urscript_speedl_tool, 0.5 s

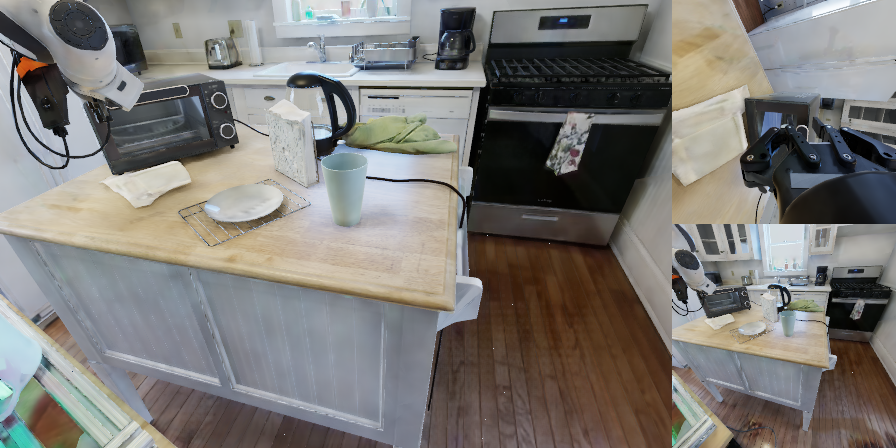R -562 172 831, -53 47 70, -28 -88 38, 40. Camera 383, -3 53 84, 100 5 0

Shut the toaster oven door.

speedl(in_tool([0.000, 0.001, 0.000, 0.00, 0.00, 0.00]), a=5)
rq_move(139)
